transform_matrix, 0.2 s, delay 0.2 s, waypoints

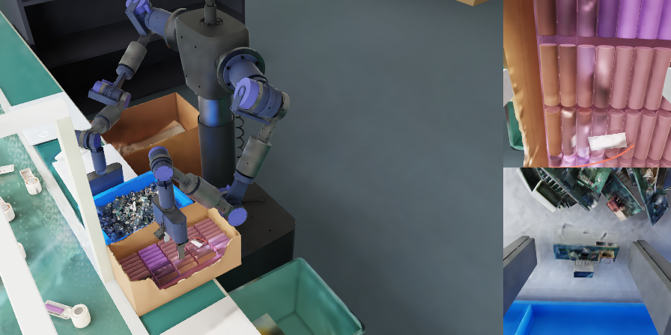R 486 50 19, 4 1 -100, -99 -11 -4, 56. L 416 489 136, 2 3 -100, 4 -100 -3, 90. Camera 822 1504 1324, -45 -64 -63, -82 58 0
right matrix: 0.110 -0.993 0.040 0.486 -0.994 -0.110 0.008 0.050 -0.004 -0.041 -0.999 0.019; gripper: 0.056
left matrix: 0.999 0.037 0.016 0.416 0.037 -0.999 0.027 0.489 0.017 -0.027 -0.999 0.136; gripper: 0.090

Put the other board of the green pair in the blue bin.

right matrix: 0.112 -0.993 0.029 0.483 -0.994 -0.112 0.006 0.051 -0.003 -0.030 -1.000 0.018; gripper: 0.043
left matrix: 0.999 0.037 0.016 0.417 0.037 -0.999 0.027 0.487 0.017 -0.027 -0.999 0.136
